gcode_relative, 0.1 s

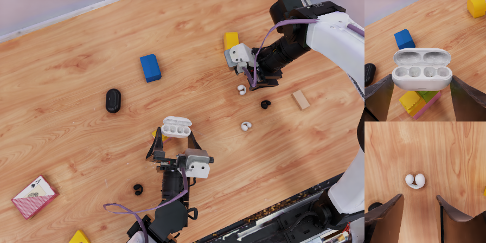R 368 -283 47, 7 58 -81, 100 -9 1, 41. L 298 -49 107, 90 -44 1, -42 -87 -27, 68. Camera 157 -6 755, 24 -10 -96, -39 -92 0

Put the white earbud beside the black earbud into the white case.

T1 G91 G1 X0.0 Y0.5 Z0.0 A0.0 B0.1 C0.2 S41.6
T2 G91 G1 X0.0 Y0.0 Z0.0 A0.0 B0.0 C0.0 S55.3
